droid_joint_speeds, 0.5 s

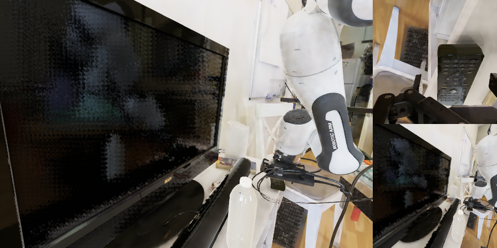R joints 18 65 -39 -147 -5 202 103, 302 278 37, 52 -9 -85, 16 99 -1, 88. Camera -453 505 410, 95 22 -22, 23 -97 4

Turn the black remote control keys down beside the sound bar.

[-0.02, 0.07, 0.01, 0.05, 0.01, 0.01, 0.02, 0.09]
